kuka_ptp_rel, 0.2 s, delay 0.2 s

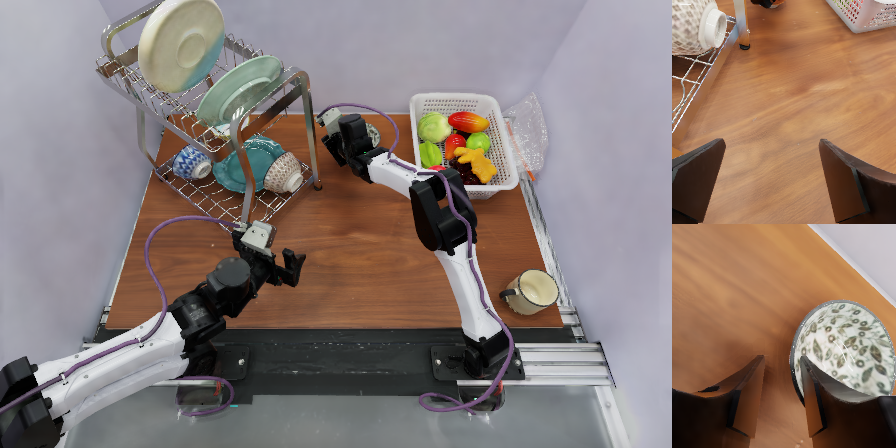R joints 29 142 110 1 7 -19, 591 -11 55, 80 31 -52, 52 -78 34, 34. L joints -50 40 13 11 -22 -14, 221 126 137, 86 -44 -27, -42 -90 13, 86. Camera -115 13 857, 49 0 -87, 0 -100 0

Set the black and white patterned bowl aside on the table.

R: PTP_REL {A1 -0.05, A2 1.31, A3 1.40, A4 -0.08, A5 -0.04, A6 -0.02}
R: GRIP(34.2)
